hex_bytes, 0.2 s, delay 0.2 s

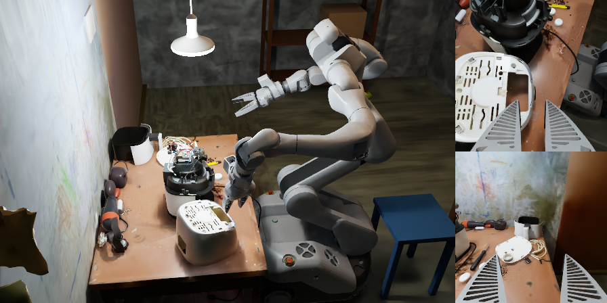R 39 1048 1907, -92 38 -9, -10 -1 99, 119. L 20 1103 1254, -14 94 31, 87 -3 48, 49. Camera 1269, 0 56 83, 100 0 0

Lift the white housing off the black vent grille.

8008008008008008000297EF7F292E80A7FD802950
